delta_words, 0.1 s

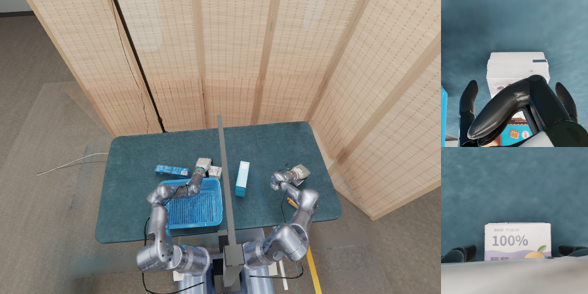R 442 1255 629, -22 94 27, 78 0 62, 91, tips -25 76 134, -33 152 135, -35 78 86, -46 79 69, -62 78 62. L -78 1250 661, 49 87 -8, 17 -1 98, 99, tips 27 72 135, 37 157 132, 37 79 83, 48 81 66, 63 81 57. Camera 1277, -1 83 56, 100 1 0

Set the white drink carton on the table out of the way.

R tipaway 0 close 42t503511491i499485501 L right 0 tipaway 0 close 44t496515490i502481502
